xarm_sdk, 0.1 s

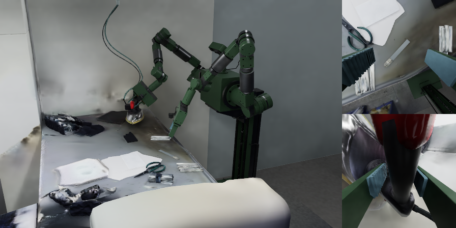R 512 -234 154, 60 -46 -65, 57 -32 76, 44. L 414 232 136, 37 -17 -91, -40 -92 1, 86. Camera 948 1674 793, -32 -88 -34, -94 34 0
right.set_servo_cartesian([512.5, -233.8, 154.4, 130.8, 4.0, 55.9])
right.set_gripper_position(434)
left.set_servo_cartesian([414.5, 232.0, 136.1, 179.5, -24.0, -23.2])
left.set_gripper_position(850)

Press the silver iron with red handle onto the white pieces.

right.set_servo_cartesian([534.5, -292.3, 156.4, 130.4, 4.3, 48.9])
right.set_gripper_position(0)
left.set_servo_cartesian([413.9, 225.9, 135.7, 179.5, -23.9, -23.3])
